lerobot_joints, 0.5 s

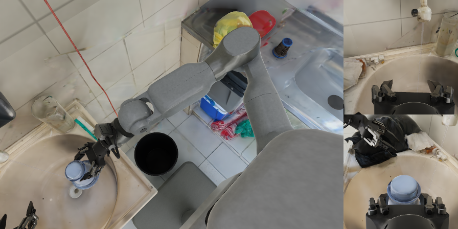R joints 30 55 -73 108 87 -24 -3, 439 179 119, 17 80 -58, 98 -22 -2, 65. L joints -9 16 50 -122 -87 25 -2, 464 375 138, 78 -23 -58, -28 -96 0, 79. Camera 142 28 871, 28 -27 -92, -70 -72 0
{"right_j1.pos": 30.2, "right_j2.pos": 55.0, "right_j3.pos": -72.5, "right_j4.pos": 108.3, "right_j5.pos": 87.3, "right_j6.pos": -24.0, "right_j7.pos": -2.9, "right_grip.pos": 73, "left_j1.pos": -8.9, "left_j2.pos": 15.7, "left_j3.pos": 50.2, "left_j4.pos": -122.5, "left_j5.pos": -86.8, "left_j6.pos": 24.9, "left_j7.pos": -1.7, "left_grip.pos": 88}

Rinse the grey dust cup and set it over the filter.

{"right_j1.pos": 30.3, "right_j2.pos": 66.3, "right_j3.pos": -72.0, "right_j4.pos": 97.6, "right_j5.pos": 94.2, "right_j6.pos": -24.1, "right_j7.pos": 6.2, "right_grip.pos": 27, "left_j1.pos": -8.9, "left_j2.pos": 15.7, "left_j3.pos": 50.2, "left_j4.pos": -122.5, "left_j5.pos": -86.8, "left_j6.pos": 24.9, "left_j7.pos": -1.7, "left_grip.pos": 90}
